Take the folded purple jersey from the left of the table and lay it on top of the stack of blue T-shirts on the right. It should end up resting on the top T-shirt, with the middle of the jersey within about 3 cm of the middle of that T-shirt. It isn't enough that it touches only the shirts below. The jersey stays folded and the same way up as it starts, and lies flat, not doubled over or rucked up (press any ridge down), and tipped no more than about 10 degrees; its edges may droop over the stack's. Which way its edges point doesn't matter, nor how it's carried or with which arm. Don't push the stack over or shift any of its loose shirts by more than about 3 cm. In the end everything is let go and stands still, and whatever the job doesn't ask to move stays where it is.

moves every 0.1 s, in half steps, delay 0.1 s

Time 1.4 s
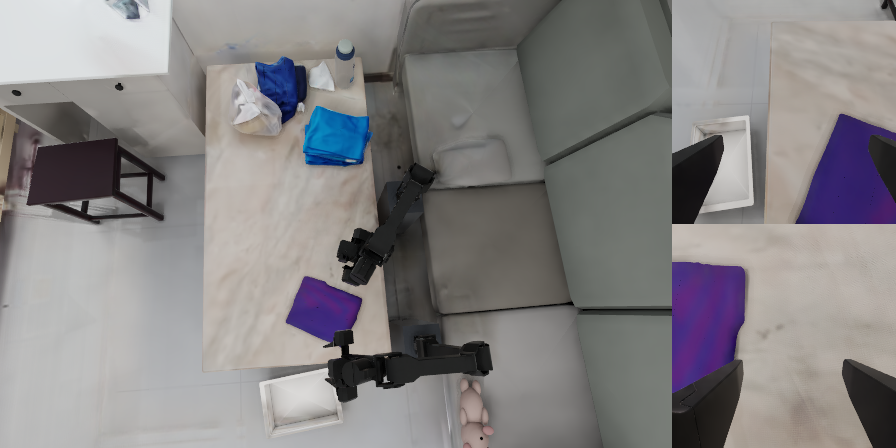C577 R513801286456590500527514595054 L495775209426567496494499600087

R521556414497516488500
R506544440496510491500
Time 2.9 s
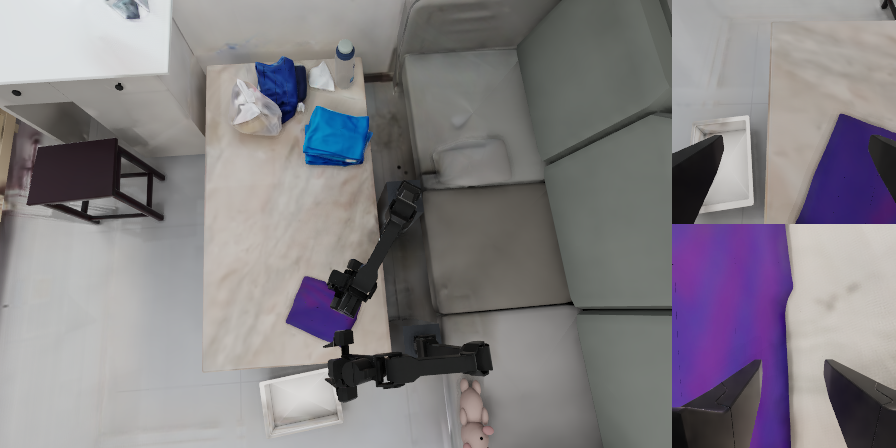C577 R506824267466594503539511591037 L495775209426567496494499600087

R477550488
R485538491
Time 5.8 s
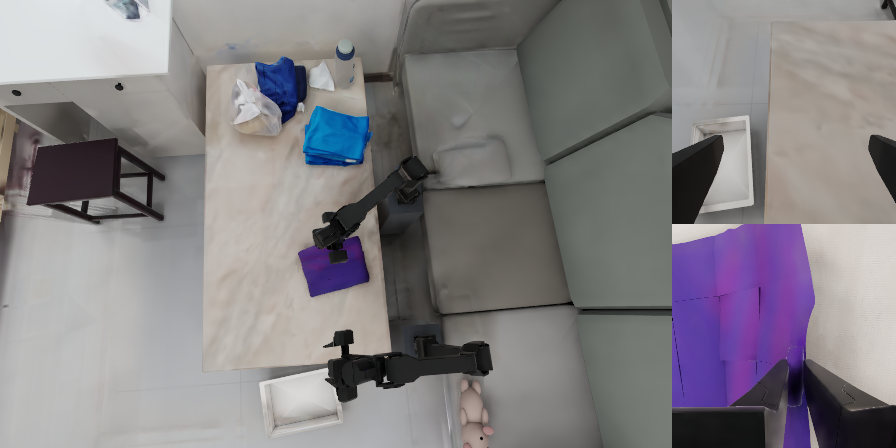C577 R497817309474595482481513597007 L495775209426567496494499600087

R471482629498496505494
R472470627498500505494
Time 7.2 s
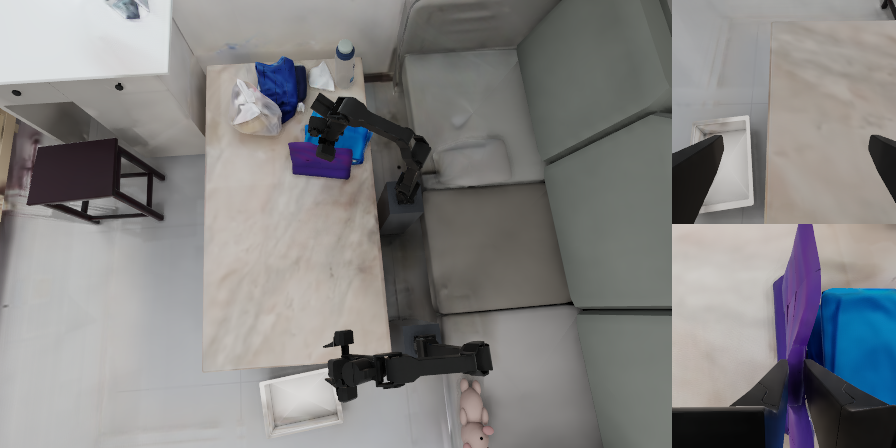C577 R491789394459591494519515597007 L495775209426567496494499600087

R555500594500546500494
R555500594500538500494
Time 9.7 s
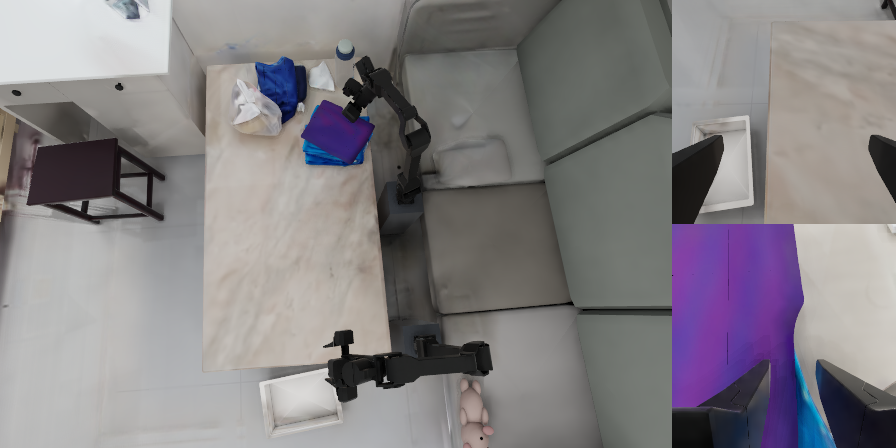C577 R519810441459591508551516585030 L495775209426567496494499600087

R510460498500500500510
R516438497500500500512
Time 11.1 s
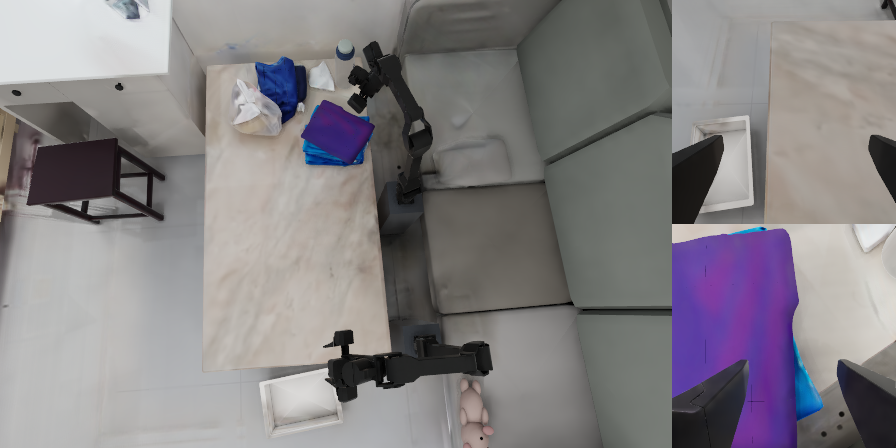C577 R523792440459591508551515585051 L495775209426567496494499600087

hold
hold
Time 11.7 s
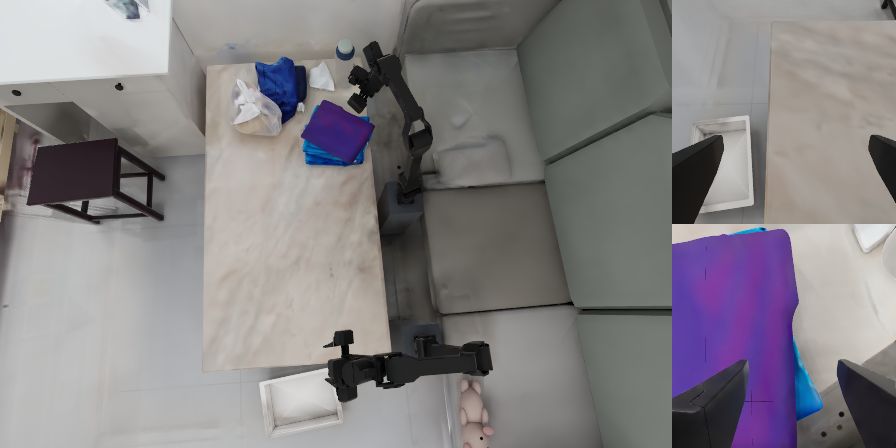C577 R523792440459591508551515585051 L495775209426567496494499600087

done
